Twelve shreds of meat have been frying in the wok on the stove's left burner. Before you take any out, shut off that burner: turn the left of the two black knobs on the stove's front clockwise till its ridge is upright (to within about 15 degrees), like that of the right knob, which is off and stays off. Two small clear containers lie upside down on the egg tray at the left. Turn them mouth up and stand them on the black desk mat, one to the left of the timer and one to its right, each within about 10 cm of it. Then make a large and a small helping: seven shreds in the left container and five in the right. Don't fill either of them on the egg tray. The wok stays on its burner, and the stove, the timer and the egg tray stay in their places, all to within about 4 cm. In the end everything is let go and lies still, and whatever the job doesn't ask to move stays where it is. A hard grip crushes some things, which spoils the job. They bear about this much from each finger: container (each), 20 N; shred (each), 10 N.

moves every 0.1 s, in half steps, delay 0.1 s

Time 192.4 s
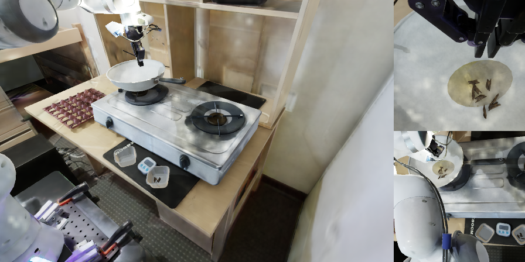C540 R434595483500600500450500586012e402522367

hold
hold
hold
hold
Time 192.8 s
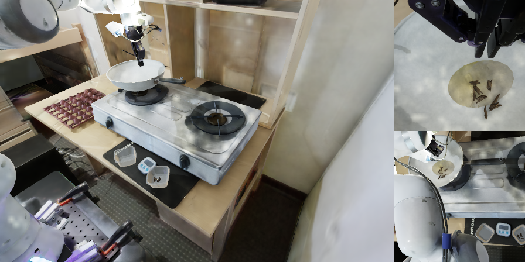C540 R434595483500600500450500587012e402522367

hold
R499522484499502501506
R497546469497504503506
R497570455496506504500
R496582448497508503500
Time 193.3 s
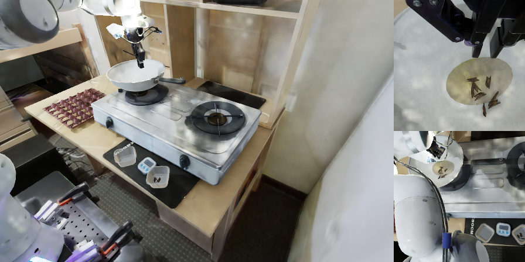C540 R433597482499600499450501587018e402522367

R493578450499508501500
R487568456501506501500
R485556467
R485546476
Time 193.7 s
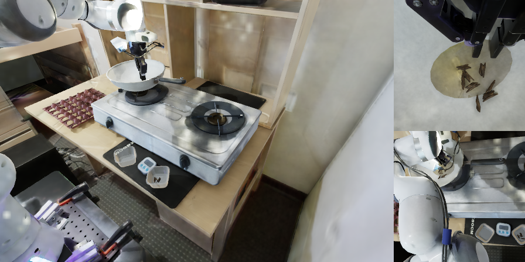C540 R434611476497600495454503589018e401521366

R487532482
R489522486
R489510489
R489502491
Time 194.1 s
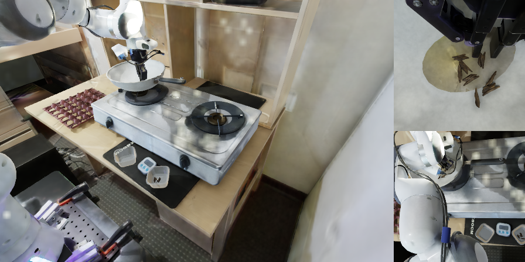C540 R434617474497600495455503589018e401521366

R489496494
R489494494
R489494494
R490498490
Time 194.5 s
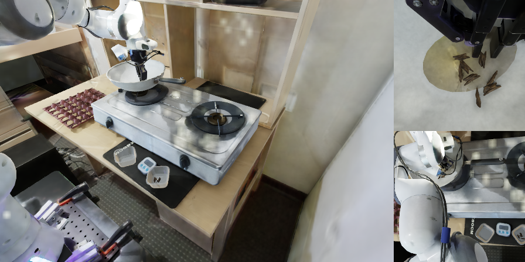C540 R434616475497600497454502589018e400520366

R493504487
R497506489
R501508493
R504506499
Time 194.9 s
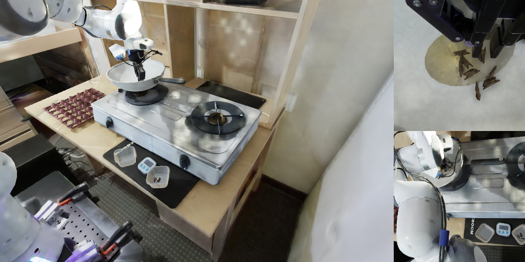C540 R432616474497600498454501589018e399518364

R504502501
R504500504
R504500504
R504500504
R504500504
R504500504
R504500504
R504500504
R503500503
R503502503
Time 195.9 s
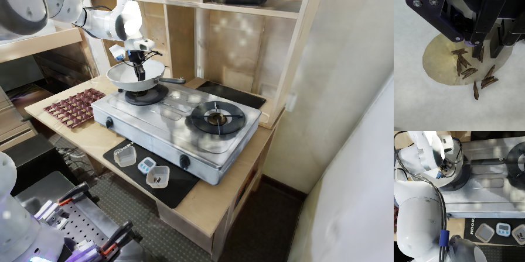C540 R432616473497600498455501589018e399517364

hold
hold
R501504501
R501504501
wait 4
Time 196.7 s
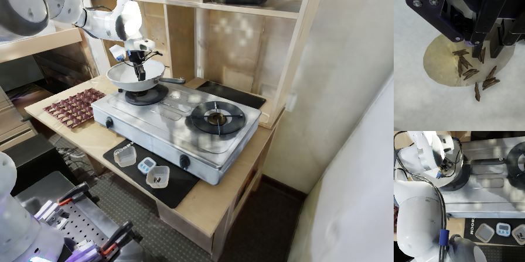C540 R432617474497600498454501589018e399518365

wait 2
R500504497
R500510497
R500510497
R500516497497500500500
R501518499
R500514500
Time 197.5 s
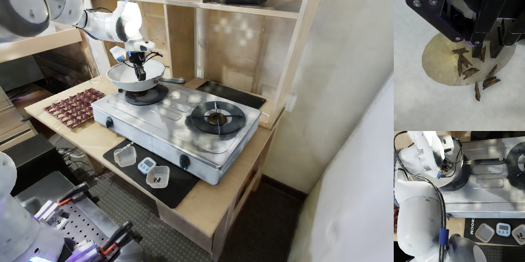C540 R433618474497600497454502589018e399519365

R500508500500500500494
R501504501500500500494
hold
hold
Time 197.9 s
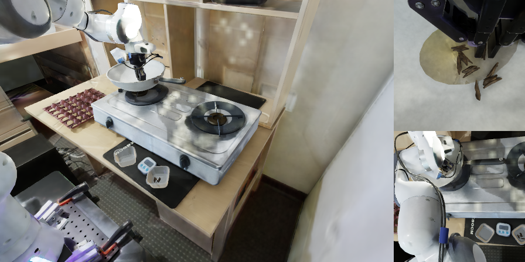C540 R433620473498600496454502589012e399519366

hold
hold
R500500500500500500495
R500500500500500500495
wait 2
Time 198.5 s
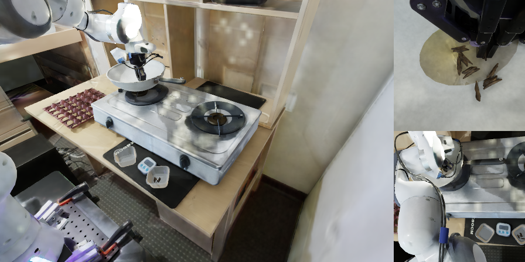C540 R433620473498600496454502589007e400519366

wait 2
R499478501
R499456501
R500426500
R499402496500502500500
R497392492
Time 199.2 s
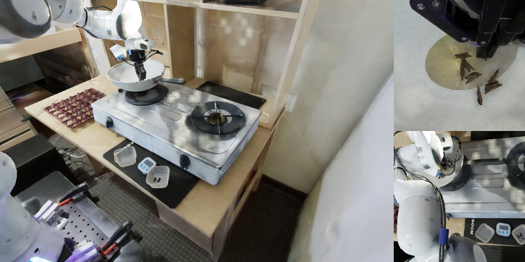C540 R433615475498600497453502588007e400519365

R496390487501502501500
R493408484
R494426483
R494448483499504499500
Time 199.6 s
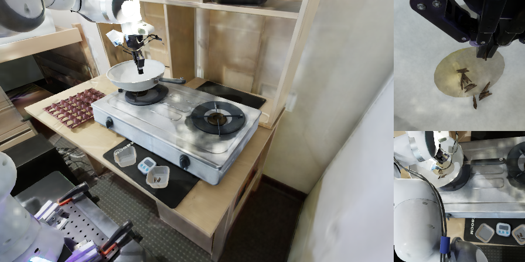C540 R434600476499600499453500588007e400515363

R494466486
R493480484
R492488486
R492490486
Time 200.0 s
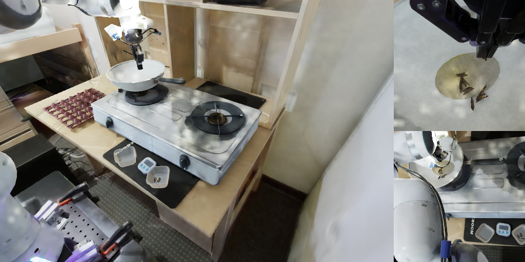C540 R434596476499600500453500588007e400514362

R490490484
R490490487
R490490487
R490490487
R493492490
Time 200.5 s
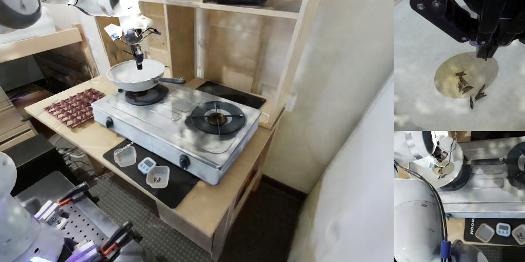C540 R434595475499600499454501589007e400514361

R494496491
R499500493
R500504494
R501504496
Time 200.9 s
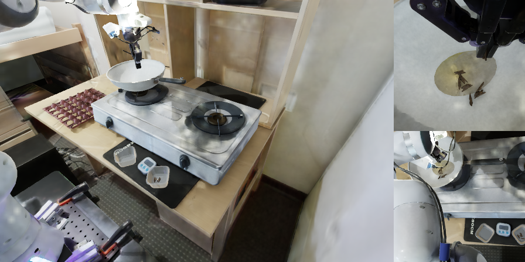C540 R433594474499600498454501589007e399513361

hold
hold
hold
hold
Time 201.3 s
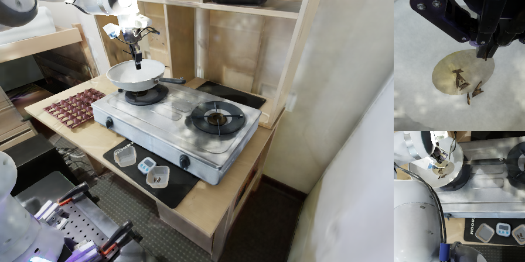C540 R433595473499600498455502589007e399513361

hold
hold
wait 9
R506496469
R513490439501496501500
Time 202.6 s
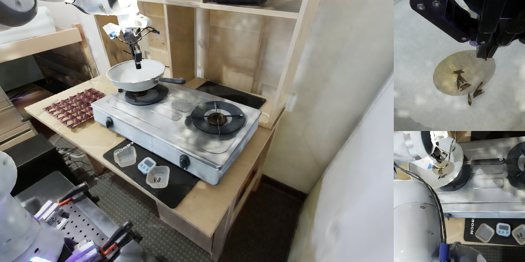C540 R433595474499600498455501589007e399512360

R523486395
R528480360500494503500
R528484337500492503500
R525492326501492504500
